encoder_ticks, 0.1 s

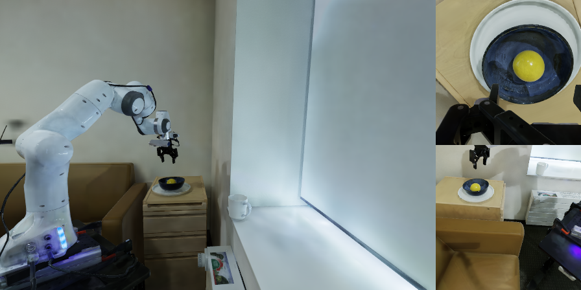R joints 0 45 27 -82 -25 131 17, 725 268 406, 18 7 -98, -26 96 2, 83. Camera -205 -846 709, 79 60 -13, 60 -80 1
2047,2555,2354,1120,1762,3544,2237,83

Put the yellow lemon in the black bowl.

2049,2556,2354,1122,1760,3543,2237,84
